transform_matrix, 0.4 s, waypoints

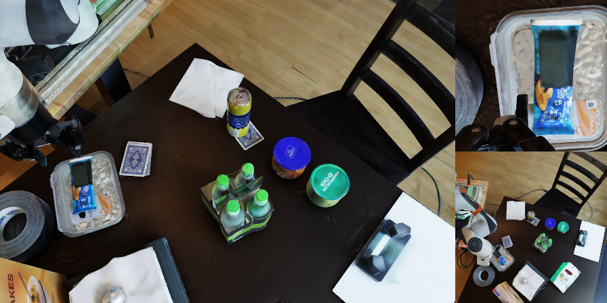R 310 -335 183, 1 0 -100, 70 72 1, 62. Camera 743 -429 774, -23 40 -89, 87 50 0
matrix: -0.717 0.697 0.007 0.310 0.697 0.717 0.002 -0.335 -0.003 0.006 -1.000 0.183; gripper: 0.062

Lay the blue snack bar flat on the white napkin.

matrix: -0.713 0.701 -0.006 0.323 0.701 0.713 0.003 -0.349 0.006 -0.002 -1.000 0.094
